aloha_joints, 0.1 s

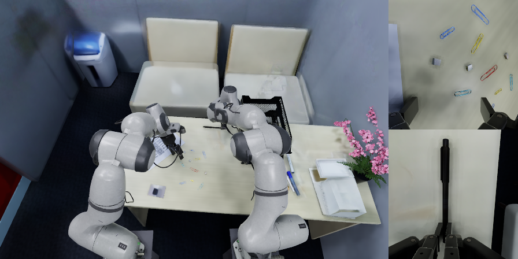R joints 8 45 -2 -91 1 135 -80, 685 -223 19, -1 0 -100, 100 -8 -1, 9. L joints -23 35 7 -110 -37 118 57, 474 58 31, -43 -38 -82, -61 -55 57, 88. Camera -143 -1 1271, 54 -3 -84, -2 -100 2
[-0.405, 0.614, 0.131, -1.916, -0.647, 2.059, 0.993, 1.00, 0.148, 0.792, -0.031, -1.590, 0.026, 2.358, -1.395, 0.10]

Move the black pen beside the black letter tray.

[-0.402, 0.615, 0.132, -1.914, -0.645, 2.056, 0.996, 1.00, 0.148, 0.792, -0.030, -1.590, 0.025, 2.358, -1.402, 0.33]
